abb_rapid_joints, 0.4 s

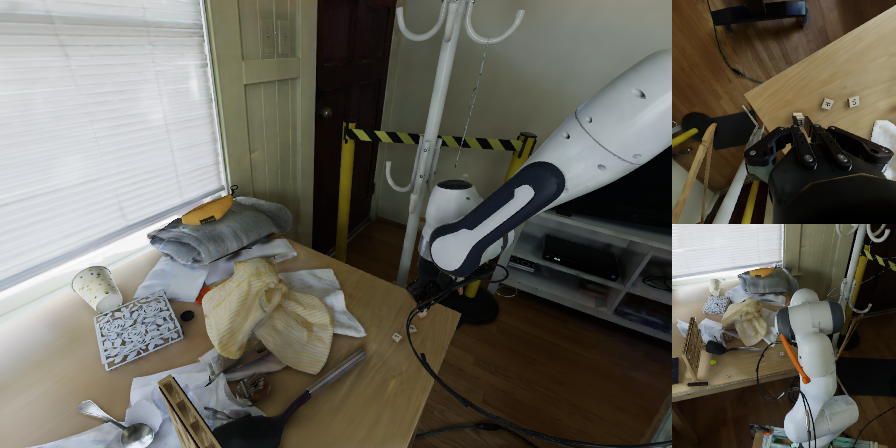R joints 31 27 -16 -126 13 152 8, 533 134 36, 0 -1 -100, 4 100 -1, 17. Camera 146 672 642, 72 -47 -52, -52 -85 5
MoveAbsJ [30.7,27.0,-15.6,-126.5,12.7,152.0,8.5], vmax, fine, tool0;
g_MoveTo 17.0;

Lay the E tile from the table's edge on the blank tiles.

MoveAbsJ [30.2,27.1,-15.3,-126.8,13.3,152.8,8.4], vmax, fine, tool0;
g_MoveTo 0.4;
